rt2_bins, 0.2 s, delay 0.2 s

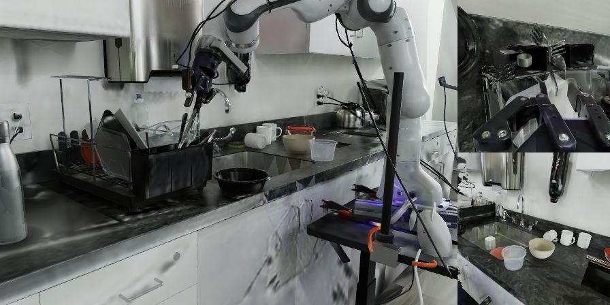R 418 569 262, -15 53 -83, 2 84 54, 30. Camera -403 1349 353, 65 -74 -20, -75 -66 1

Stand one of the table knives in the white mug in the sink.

0 128 132 122 128 128 128 164
